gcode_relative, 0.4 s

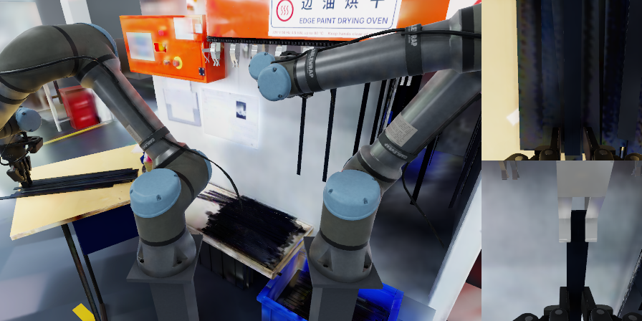R 458 -175 310, 75 -51 -42, -56 -83 0, 14. L 324 854 19, 0 0 -100, -95 -30 0, 24. Camera -552 -14 577, 88 6 -46, 5 -100 -2

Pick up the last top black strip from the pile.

T1 G91 G1 X-0.4 Y0.8 Z0.3 A0.0 B0.0 C0.0 S0.0
T2 G91 G1 X0.0 Y-0.7 Z-0.1 A0.0 B0.0 C0.0 S23.5
